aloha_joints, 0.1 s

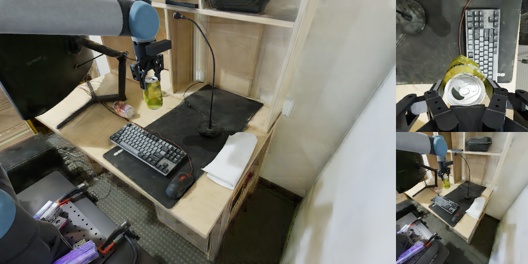R joints -187 -80 93 -102 -90 83, 565 62 291, 0 0 -100, -100 1 0, 62. Camera 105 -479 649, 62 43 -66, 58 -81 1
[-3.270, -1.403, 1.621, -1.782, -1.571, 1.448, 0.73]

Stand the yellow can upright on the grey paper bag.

[-3.277, -1.421, 1.630, -1.779, -1.565, 1.435, 0.73]
